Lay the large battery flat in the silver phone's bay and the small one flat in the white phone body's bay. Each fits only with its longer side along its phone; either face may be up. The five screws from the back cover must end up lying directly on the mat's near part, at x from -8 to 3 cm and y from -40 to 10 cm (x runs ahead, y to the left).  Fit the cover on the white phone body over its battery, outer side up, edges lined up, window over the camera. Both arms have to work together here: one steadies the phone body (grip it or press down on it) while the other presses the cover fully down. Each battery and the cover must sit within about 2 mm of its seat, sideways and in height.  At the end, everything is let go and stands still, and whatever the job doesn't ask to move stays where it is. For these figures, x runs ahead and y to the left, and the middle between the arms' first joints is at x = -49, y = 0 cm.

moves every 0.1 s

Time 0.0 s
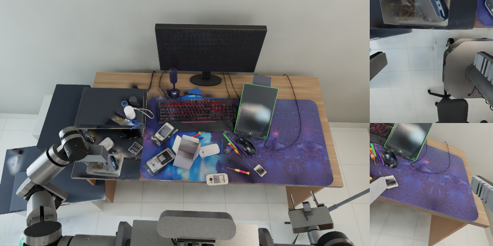C561 R619797333504537593595470508078e611760201 L400792365504600501600496496078e358749325

R500501501500501501500e500501501
R504504503499503504500e501504504 L504499500
R506508507499506509500e501509508 L504499500
R507511511498509515500e501514512
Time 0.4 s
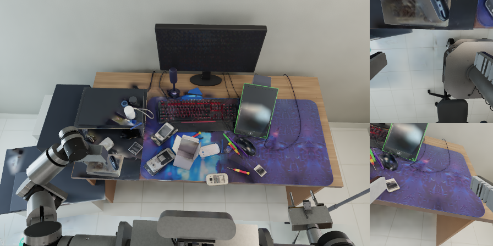C561 R620799336506539592598481501078e611762203 L400792365504600501600496496078e357749325

R507514514497511517500e501518516
R505517517497514522500e501520520
R504519519497515524500e500522524
R502521521496516527500e500523527
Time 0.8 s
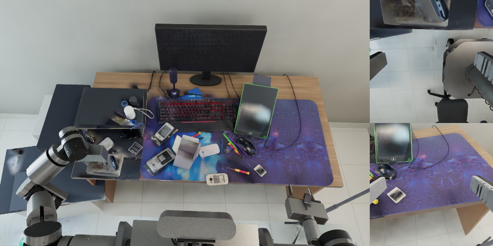C561 R621806343511545589597516480078e611771213 L400792365504600501600496496078e358749325

R499522522496517529500e500523531
R495521523495517529500e500523533
R492521524494516529500e500522536
R489520524494516529500e500520538
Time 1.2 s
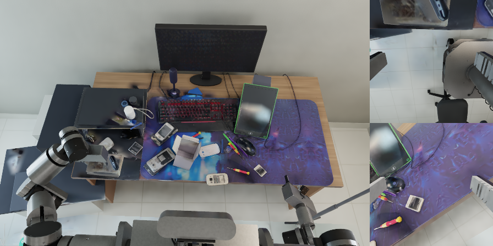C561 R619814352511553584576550459078e611780225 L400792365504600501600496496078e358749325

R486518523493516528500e500517538
R483516521492516526500e500515539
R482512520492515524500e500512538
R483510518492513522500e500509536
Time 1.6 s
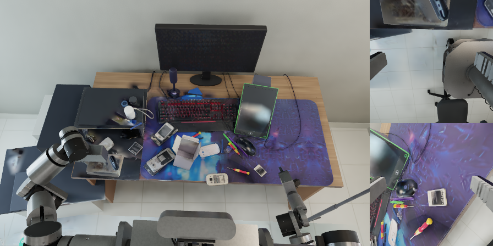C561 R610822362504566575534570437078e611787243 L400792365504600501600496496078e358749325

R484508515492512519500e500507533
R485505512493511516500e501505529
R487504510494509513500e501503525
R491503508494507510500e501502521
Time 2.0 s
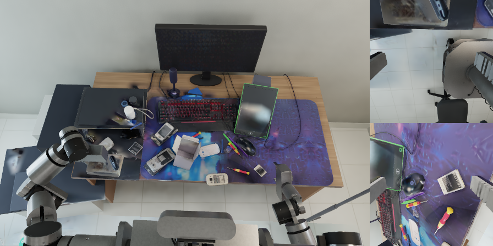C561 R603823368499572569507569428078e611789255 L400792365504600501600496496078e358749325

R495502505496505507500e501501516
R498501502498503504500e501500508
R501502500e501500503
R503502500
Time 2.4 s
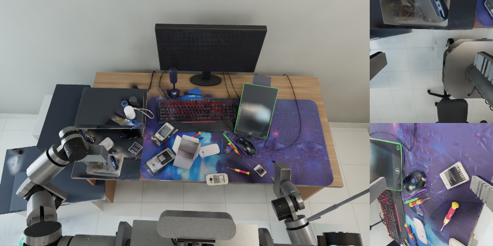C561 R602824369497574567501567426078e611789258 L400792365504600501600496496078e358749325

R504502499
R504501499
R503502499
R503502499
R502501499
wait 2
R501504502498502502500e499500505
R503514506494508507500e498501515
R504526511489516514500e496500527
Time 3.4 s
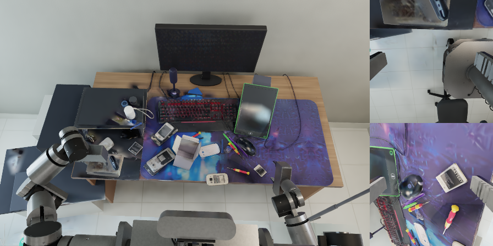C561 R603827370497577564493564423078e611789261 L400792365504600501600496496078e358749325

R502533514485522519500e493499538
R496533514482526522500e492496544
R489529512480527524500e492493547
R483522510480526524500e492491545
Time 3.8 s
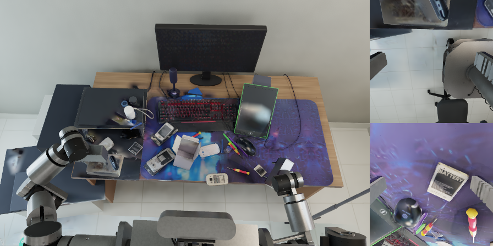C561 R602842375490589545446533422078e608788278 L400792365504600501600496496078e358749325

R479514508481523521500e492489540
R480507505485517516500e494490531
R485503503491510510500e496494517
R494501501497504504500e498498506
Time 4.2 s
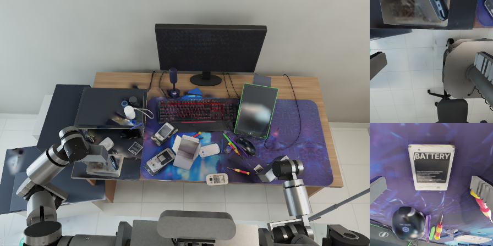C561 R594846377477593529422501437078e606784291 L400792365504600501600496496078e358749325

hold
hold
hold
hold
R500501500500500500471
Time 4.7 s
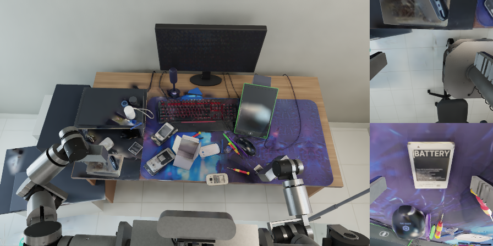C561 R594846377477593530422500437078e606784292 L400792365504600501600496496078e358749325

R499502500500500500471
R499503500500500500490
R499503500
R499503500e508499500
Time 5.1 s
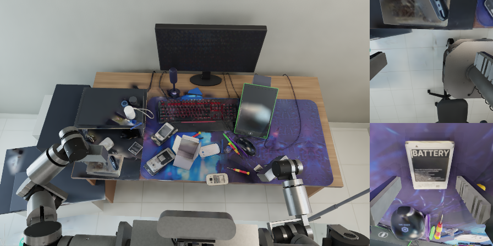C561 R594846377476593530422500437051e606784292 L400792365504600501600496496078e358749325

R500503500e509499501
R501503500
R500503500
R499502500
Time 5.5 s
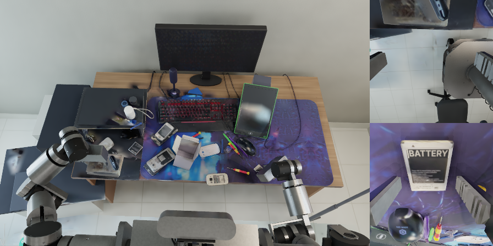C561 R593848378476592530422500437050e608784291 L400792365504600501600496496078e358749325

R499502500
R499503500500499500500
R500503500e508499501
R500502500e508499501
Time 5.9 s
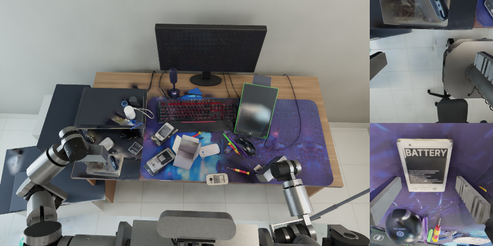C561 R592848378476592530423500436050e609783292 L400792365504600501600496496078e358749325

R501502500
hold
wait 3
R500501500
R501502500
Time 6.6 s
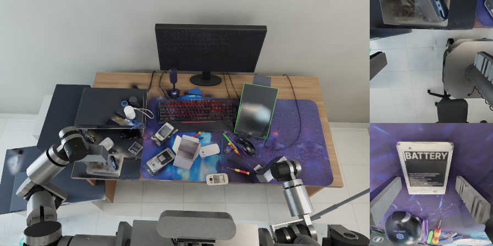C561 R593849378476592529423500436050e610783291 L400792365504600501600496496078e358749325

R501502500
R501502500
R501503500
R502503500
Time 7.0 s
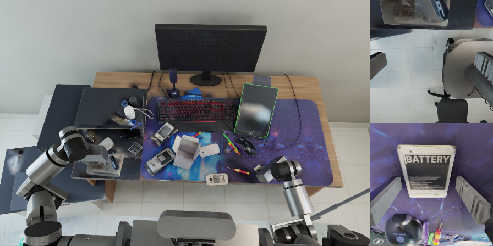C561 R593850378476592529423500437050e610783291 L400792365504600501600496496078e358749325

R502502500
hold
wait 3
R500500500500501500495
R500500500500501500495
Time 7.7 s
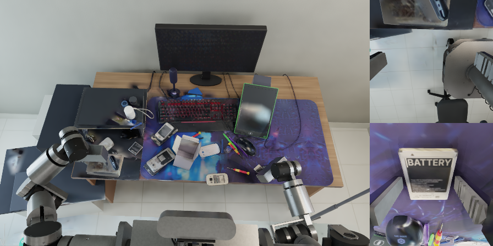C561 R593851377476592529423500437047e610783291 L400792365504600501600496496078e358749325

R500500500500500500490
R500500500500500500490
R500500500500500500490
R500500500500500500495
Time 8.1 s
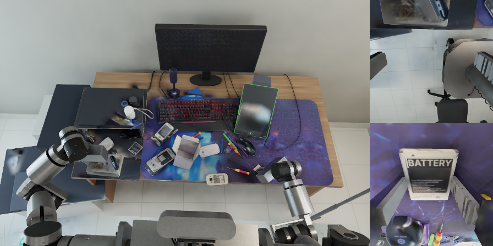C561 R593851377476592529423500437040e610783291 L400792365504600501600496496078e358749325

R500500500500500500495
R500494500500500500495
R500488500500500500505
R500486500
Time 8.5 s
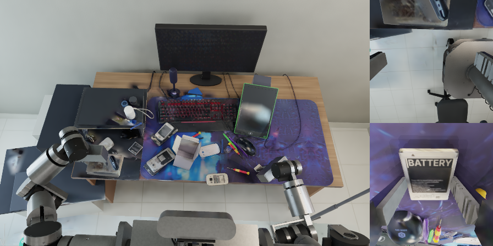C561 R593848377476592529423500437040e610783291 L400792365504600501600496496078e358749325

R500486500
R500490500
R500496500
hold
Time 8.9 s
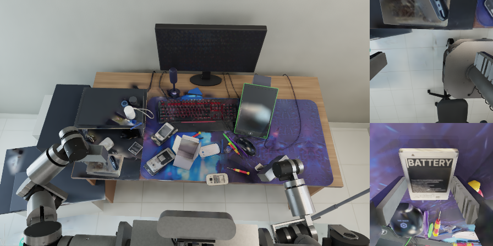C561 R593845377476592529423499437040e610783292 L400792365504600501600496496078e358749325

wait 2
R490500501500496500500e498499503
R464499501500487501500e495495510
R436497498501475502500e491491518
R418496492501466502500e486486524
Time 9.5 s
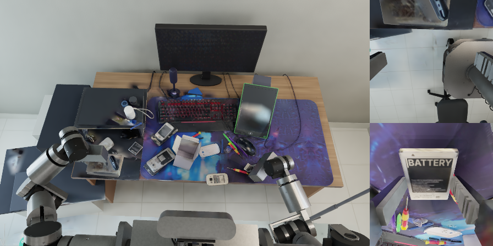C561 R575844377468592522442499418040e608780297 L400792365504600501600496496078e358749325

R414496484500463502500e483482528
R422498478500463501500e482480528
R437500475501466499500e482480525
R454501477501471498500e483481521
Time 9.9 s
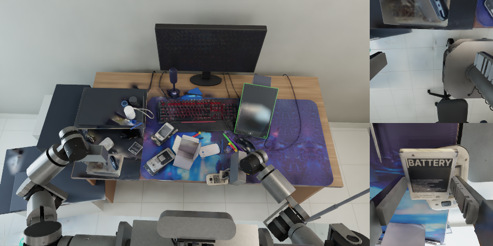C561 R545844369461592503492500400040e601773308 L400792365504600501600496496078e358749325

R471502483500479498500e486484516
R484501491500488499500e491490510
R494500497500496499500e497496504
hold
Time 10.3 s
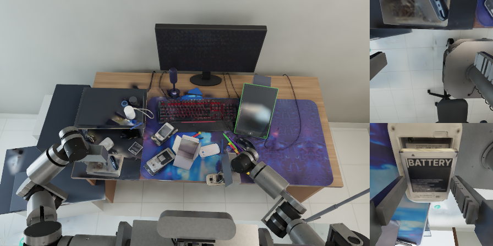C561 R539845365463593497507500400040e598769312 L400792365504600501600496496078e358749325

hold
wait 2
R500501500
R500502500
R501502501
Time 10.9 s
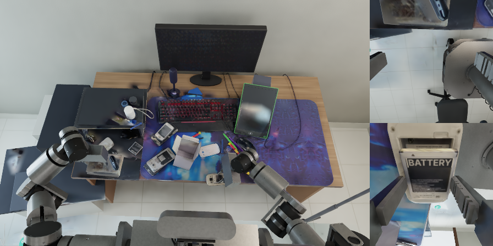C561 R539845365463593497507500400040e598769312 L400792365504600501600496496078e358749325

R501503501
R500503501
R500502501e506497504
R500502500e507497504
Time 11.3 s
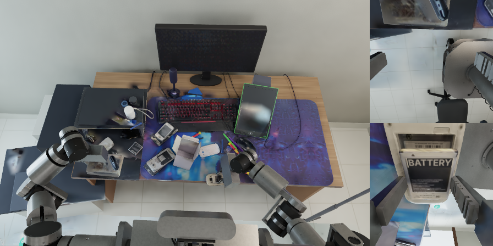C561 R538846365463593497508500400040e598768313 L400792365504600501600496496078e358749325

R502503501
R501502501
R501502501
hold
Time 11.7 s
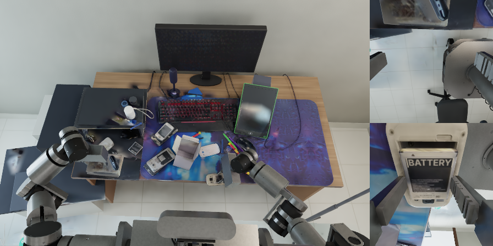C561 R539847366463593497507500400040e599767314 L400792365504600501600496496078e358749325

hold
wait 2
R500501500
R501502500
R501502500
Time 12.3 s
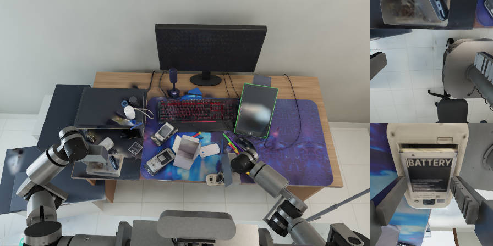C561 R539847366463593497507500400040e599767314 L400792365504600501600496496078e358749325

R501502501
R501502501
hold
Re505499502
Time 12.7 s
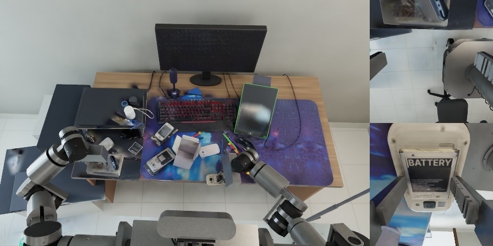C561 R539848366463593497507500400040e599767314 L400792365504600501600496496078e358749325

Re505499502
hold
hold
hold
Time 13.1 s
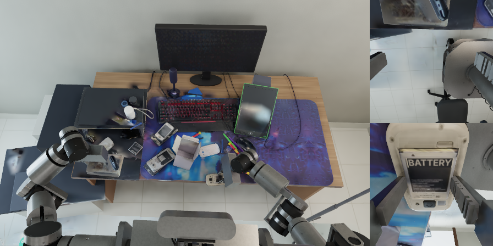C561 R539848366463593497508500400040e599767314 L400792365504600501600496496078e358749325

hold
hold
hold
hold
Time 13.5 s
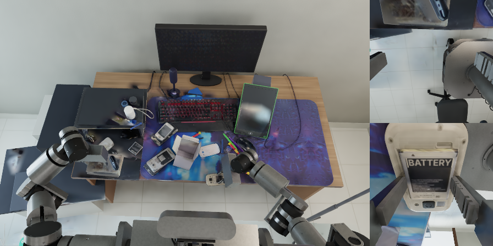C561 R539848366463593497508500400040e599767314 L400792365504600501600496496078e358749325

R500500500500501500514
R500500500500501500507
hold
hold
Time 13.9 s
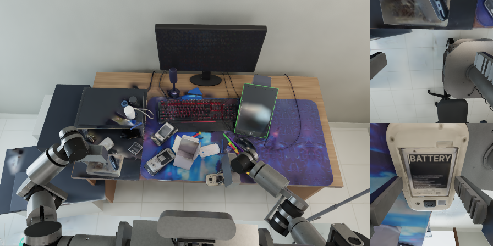C561 R539848366463593497507500400048e599767314 L400792365504600501600496496078e358749325

hold
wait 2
R500494500
R500488500
R501487500
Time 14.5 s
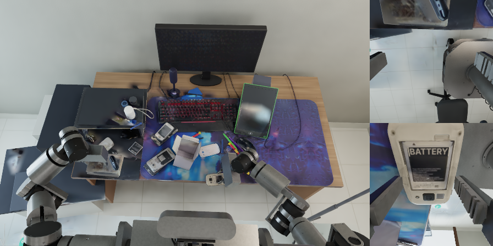C561 R539845366463593497507499400048e601767314 L400792365504600501600496496078e358749325

R501487500
R500488500
R500494500
Re504498503
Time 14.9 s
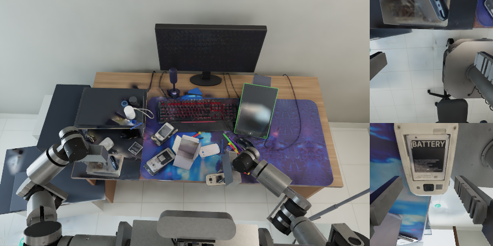C561 R539841366463593497507500400048e602766315 L400792365504600501600496496078e358749325

Re504498502
hold
hold
hold
L501502502e501501500
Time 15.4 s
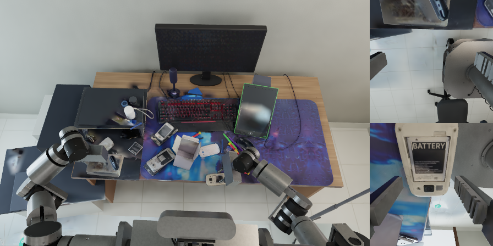C561 R539841366463593497507500400048e603766315 L400792365504600501600496496078e358749325

L507506509501501498500e504502501
L515512518501503495500e507505503
L520519526502504493500e512507504
L524524533504505493500e515509505
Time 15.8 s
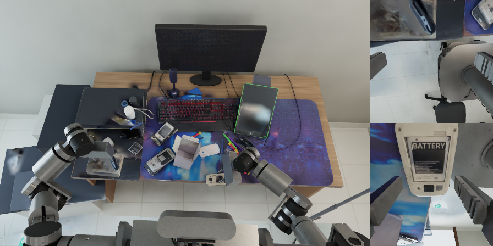C561 R539841366463593497507500400048e603766315 L407799374512599503599488491078e362751327

L526529538505506493500e518509506
L525534541506507493500e521510507
L523538543507508495500e523510507
L521540542509508497500e525510507
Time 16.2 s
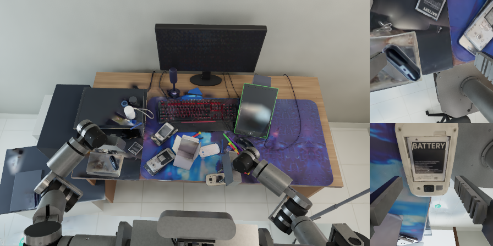C561 R539841366463593497507500400048e603766315 L418814391522597511596481478078e371755329

L518542540510510499500e525510506
L515543535510511501500e526508506
L512542530510511503500e526507505
L509540524509512504500e525506504
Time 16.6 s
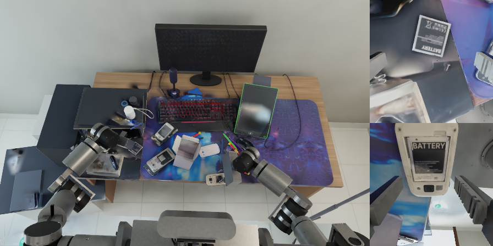C561 R539841366463593497507500400048e603766315 L423830404522595520591487462078e380759331

L508536519508512504500e523505504
L506531514507511505500e520503503
L504525510506510505500e516502502
L503518506504508503500e512502501
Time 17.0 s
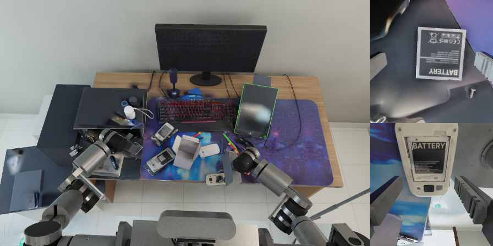C561 R539841366463593497507500400048e603766315 L426844411520594527583498444078e389760332

L502510503502504502500e507501501
L501503501e503500500
hold
hold
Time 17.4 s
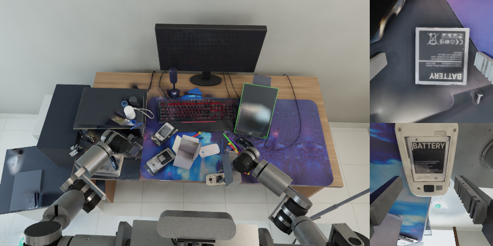C561 R539841366463593497507500400048e603766315 L426846411519594528581500442078e391761332

hold
hold
L502501500500500500489
L502503500500500500489
L502503499
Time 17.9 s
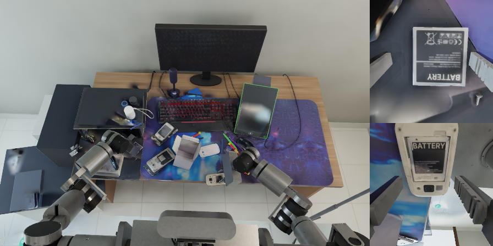C561 R539841366463593497507500400048e603766315 L427847411519594528582500442069e391761332

L502502499
L502502500
L502502500
L502502499
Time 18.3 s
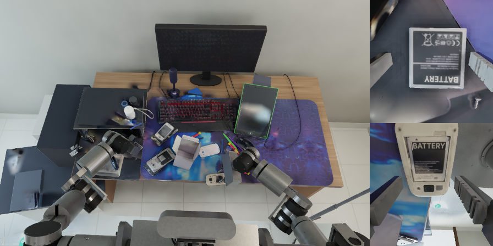C561 R539841366463593497507500400048e603766315 L427848411519594528582500442068e392761332

L502502499
L501502500
L501502500
L502502499
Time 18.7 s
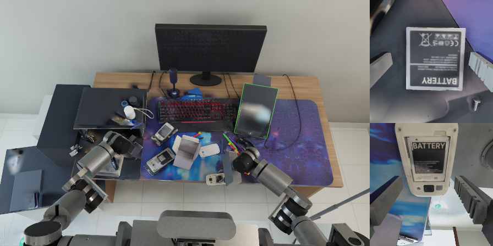C561 R539841366463593497507500400048e603766315 L428848411519594528582500442068e392761332

L502502499
L501502499
L501502500500501500500
L501502500
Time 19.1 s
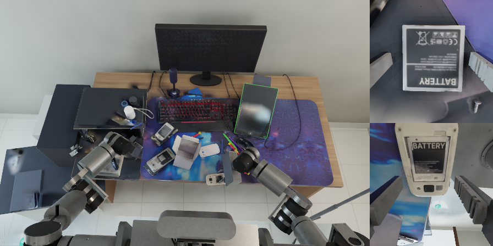C561 R539841366463593497507500400048e603766315 L428850410519594527581500442068e393761331

L502501500
hold
hold
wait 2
L500501500
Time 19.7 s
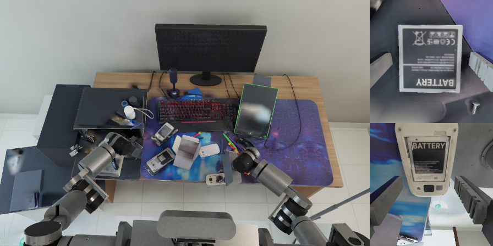C561 R539841366463593497507500400048e603766315 L429850410520594527581500442068e393761332

L500502501
L500502501
hold
hold
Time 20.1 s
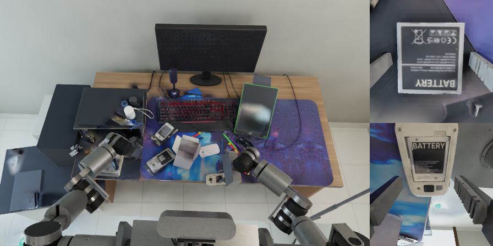C561 R539841366463593497507500400048e603766315 L429851410519594527581500441068e394761332

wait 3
L500500501500500500495
L500500501500500500495
L501500500500500500490
L500500500500500500490
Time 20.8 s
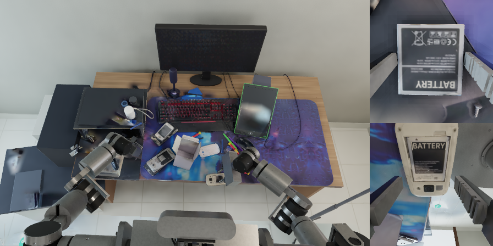C561 R539841366463593497507500400048e603766315 L429851410519594527581500441059e394761332

L500500500500500500490
L500500500500500500490
L500500500500500500490
L500500500500500500495
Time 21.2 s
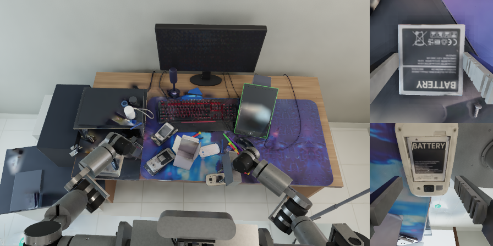C561 R539841366463593497507500400048e603766315 L429851410519594527581500441055e394761332

L500500500500500500495
L500494500500500500495
L500488500500500500505
L499486500
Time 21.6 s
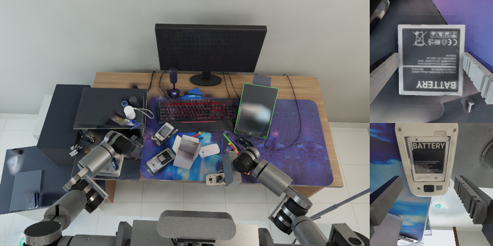C561 R539841366463593497507500400048e603766315 L430847411520594527581500441055e393761332

L499486500
L500491500
L500497500
hold
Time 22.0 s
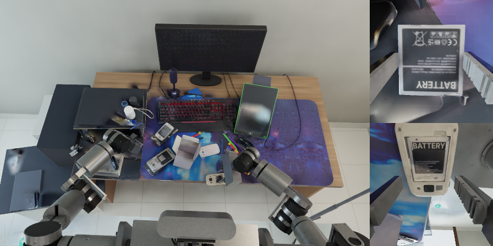C561 R539841366463593497507500400048e603766315 L430844411520594528581500441055e392761332

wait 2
L510498497500503500500e502502499
L529496492500507500500e509503499
L534495491500508501500e511503500
L518497495500504501500e506502499
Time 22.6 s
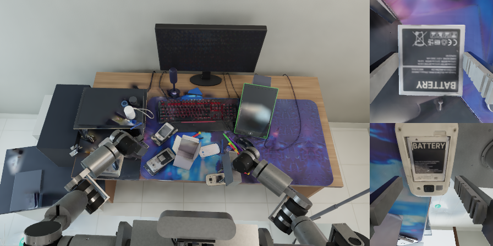C561 R539841366463593497507500400048e603766315 L439842408521594526576501435055e395761332

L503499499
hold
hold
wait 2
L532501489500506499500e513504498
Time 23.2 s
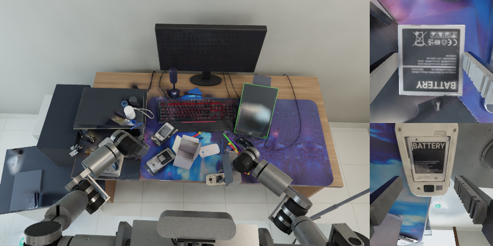C561 R539841366463593497507500400048e603766315 L441842407522594526575501433055e397762332

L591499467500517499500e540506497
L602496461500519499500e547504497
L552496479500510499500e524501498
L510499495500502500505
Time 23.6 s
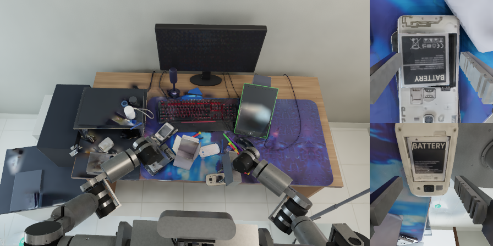C561 R539841366463593497507500400048e603766315 L469841395527594521561500421051e409763330

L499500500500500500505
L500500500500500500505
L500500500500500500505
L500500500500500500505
